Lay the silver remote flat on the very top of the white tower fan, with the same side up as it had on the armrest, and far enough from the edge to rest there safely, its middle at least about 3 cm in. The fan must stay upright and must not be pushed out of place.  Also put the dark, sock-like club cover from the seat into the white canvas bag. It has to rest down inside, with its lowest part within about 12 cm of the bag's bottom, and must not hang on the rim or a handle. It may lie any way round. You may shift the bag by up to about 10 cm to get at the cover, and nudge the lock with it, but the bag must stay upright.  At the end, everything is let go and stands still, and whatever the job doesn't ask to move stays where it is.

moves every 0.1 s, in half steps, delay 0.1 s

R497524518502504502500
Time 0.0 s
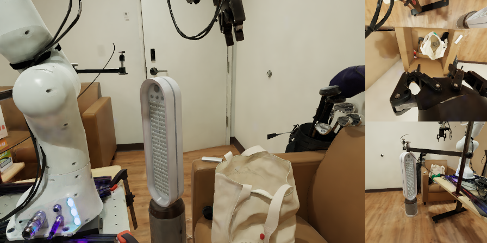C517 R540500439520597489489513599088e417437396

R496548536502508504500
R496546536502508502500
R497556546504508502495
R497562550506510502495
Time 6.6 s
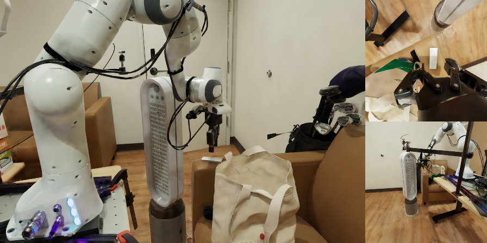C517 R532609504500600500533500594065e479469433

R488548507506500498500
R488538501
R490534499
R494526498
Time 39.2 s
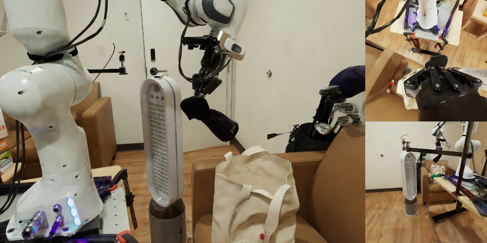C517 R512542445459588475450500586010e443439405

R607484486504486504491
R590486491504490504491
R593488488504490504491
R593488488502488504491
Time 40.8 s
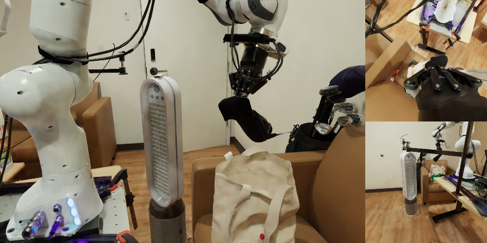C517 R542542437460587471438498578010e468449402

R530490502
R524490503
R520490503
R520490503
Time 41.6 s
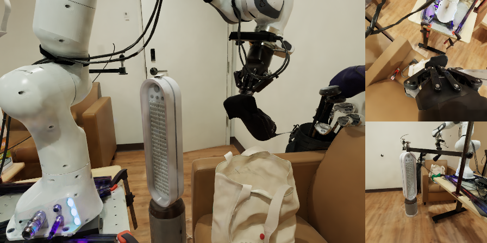C517 R546541437460587471437497578010e471451402

hold
hold
hold
hold
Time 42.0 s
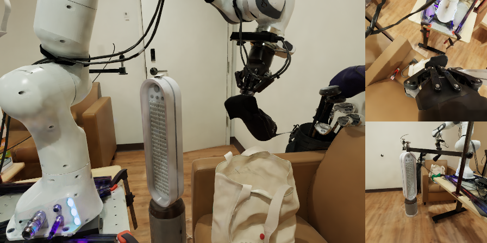C517 R546541438460587471437497578010e472451402

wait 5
R494528498
R492556498
R492586500
R494608502500502498491
R496616504
R498592504500504496491
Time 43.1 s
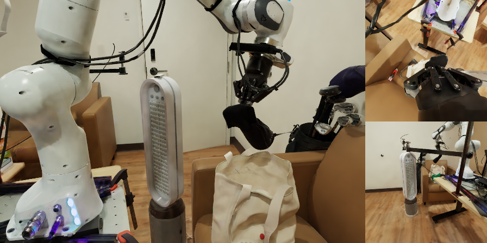C517 R545550437459586470436496577010e474453402

R498590506502506494491
R500590506502506494491
R500598506502504494491
R500582504500504494491
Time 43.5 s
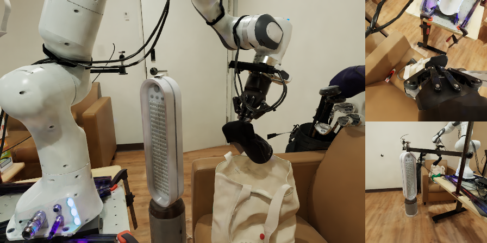C517 R545563437459586471437496577010e478455401

R498588506500504496491
R500592506500504496491
R500602508502504494491
R500586508502504494491
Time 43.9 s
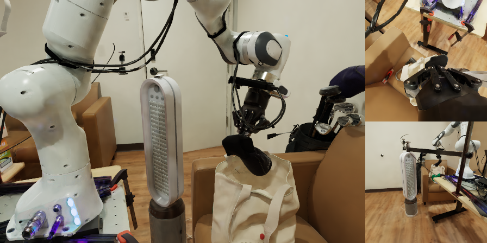C517 R545576437459586470436496577010e483460402

R498588508502504496491
R498592506502504496491
R498600508502504496491
R498584508500506496491
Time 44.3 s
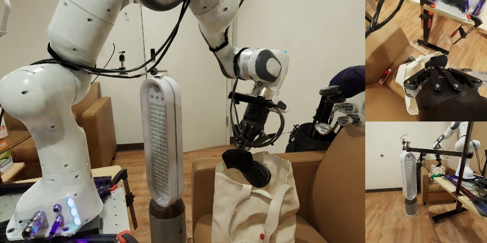C517 R545587437459586470436496577010e486464402

R498588508500506496491
R501590510502506494491
R503600510502504494491
R503582510502504496491
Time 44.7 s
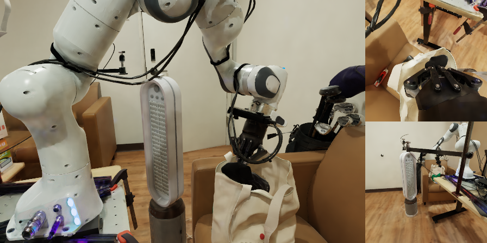C517 R545601436459586470436497577010e491470403

R501586512502504496491
R505584514502506496491
R507584514502506494491
R509580513502506496491
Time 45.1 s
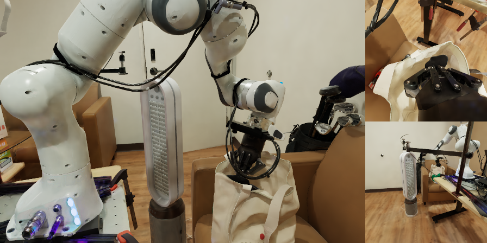C517 R544610436459586470436497577010e495475403

R507562514502506496491
R509552513502506496491
R509546512502506494491
R509542512502506494491
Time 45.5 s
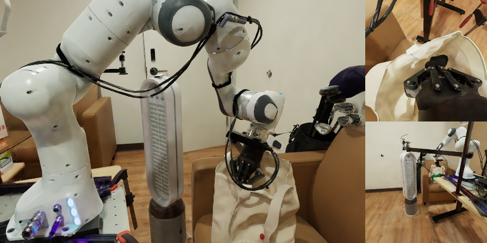C517 R544618436459586470436496577010e498480404

R507538512502506496491
R505534514502506496491
R507534514502504496491
R507534514502504494491
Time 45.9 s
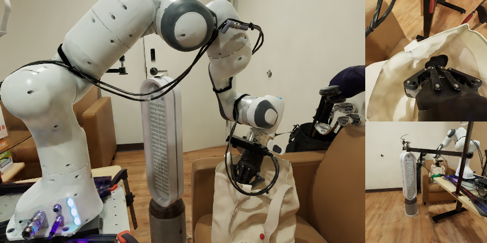C517 R544623436459586470436496577010e499483405

R505534514502506494491
R505528514502506496491
R505522512502506496491
R505516512502506496491
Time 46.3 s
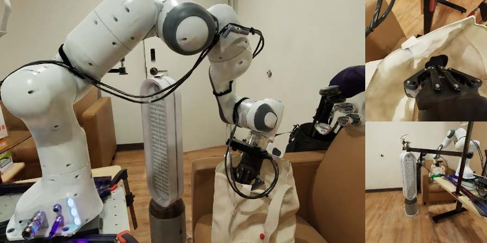C517 R544625436459586470436497577010e500485405

R505514512502506496491
R505512512502504496491
R503512512502504496491
R503512510502504496491
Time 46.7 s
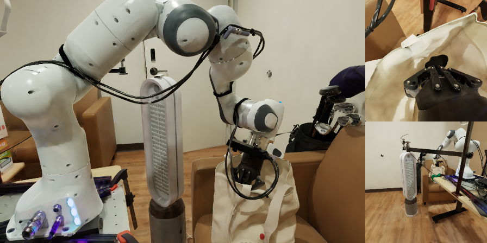C517 R545626437459586470437497577010e500485405

R500510508
R500506504
hold
hold
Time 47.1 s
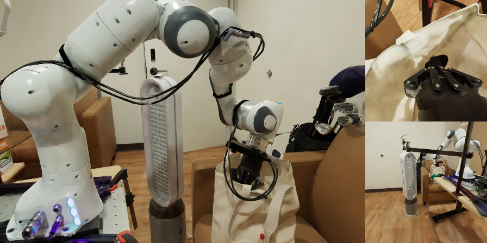C517 R545627438460587471438497578010e500486405

hold
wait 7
R500498498500500500535
R500498498500500500535
R500498498500500500533
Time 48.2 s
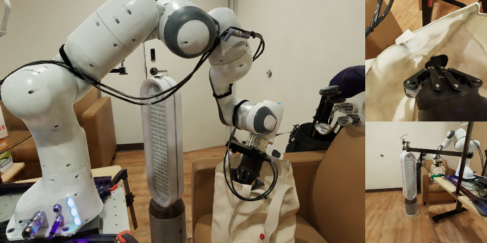C517 R545627438460587471438497578015e500486405

R500498498500500500525
R500498498500500500516
R500498498500500500508
hold
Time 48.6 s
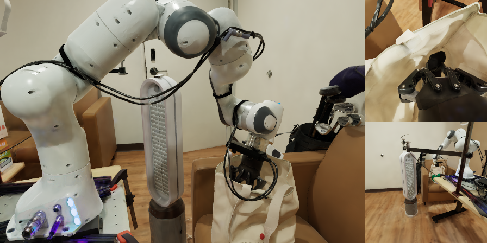C517 R545627438460587471438497578044e500486405

hold
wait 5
R504472502
R512446503
R520404505
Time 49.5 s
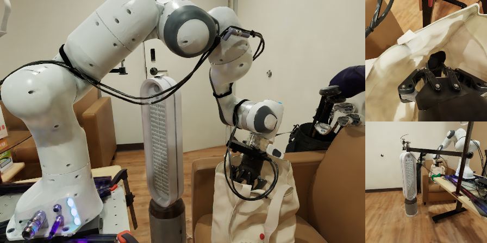C517 R546626438461587471438498578044e500485405

R523372509
R519350511
R513340513502500508500
R507340512504500508500
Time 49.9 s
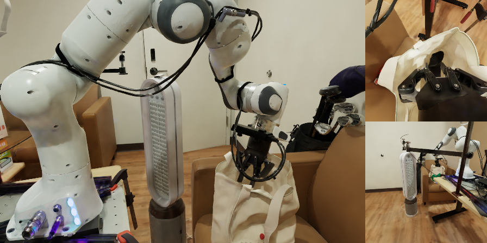C517 R552606438463588470438501578044e495476405

R503344512504500508500
R499362510504500508500
R497380510505500510500
R491424511505500510500
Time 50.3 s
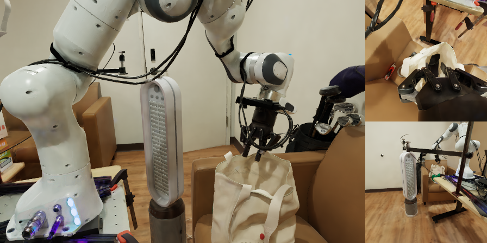C517 R555584438464588469438502578044e489467404

R489460511507500510500
R485486511507500510500
R485498511507502510500
R485498511507502510500
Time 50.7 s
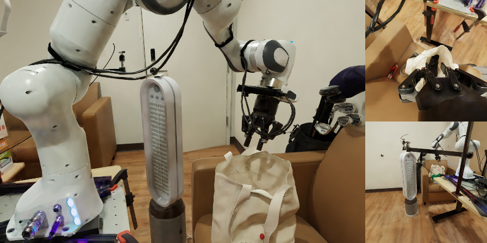C517 R555579438464588469437502578044e487465404

R485498511507502510500
R489500511504500508500
R494500508502500506500
R498502506
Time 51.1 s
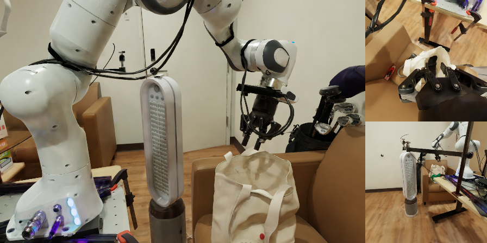C517 R553579439461588471438498578044e487465404

R502502506
R504502504
R504502502
hold
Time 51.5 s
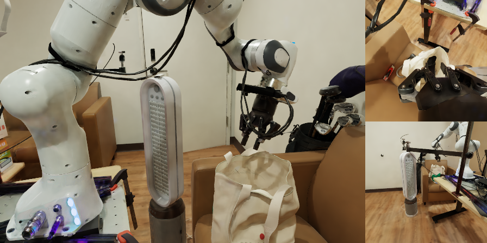C517 R553579440460587471438497578044e488465404

hold
hold
hold
hold
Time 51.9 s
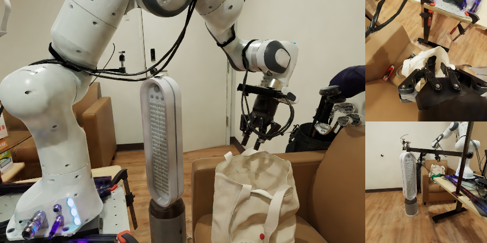C517 R553579440460587472438497578044e488466404

hold
hold
hold
hold
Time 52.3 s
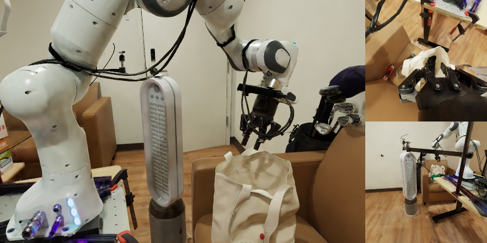C517 R553579440460587472438497578044e488466404

hold
hold
hold
hold
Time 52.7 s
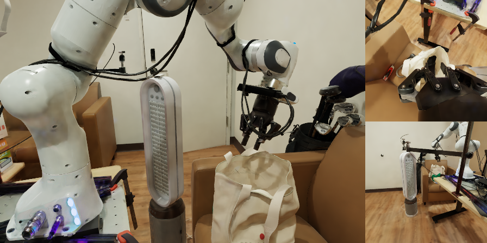C517 R553579440460587472438497578044e488466404

hold
hold
hold
hold
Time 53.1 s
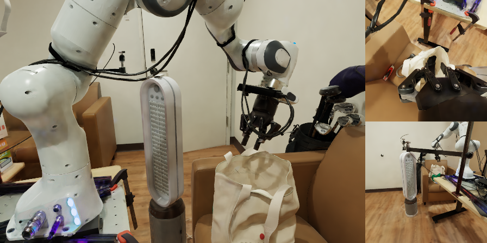C517 R553579440460587472438497578044e488466404

done
